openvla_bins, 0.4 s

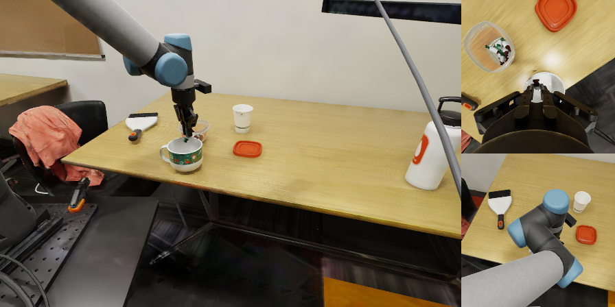R -149 -79 885, 1 86 52, 59 41 -69, 16. Camera 518, 0 -86 -52

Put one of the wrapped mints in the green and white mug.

124 150 128 128 128 128 1
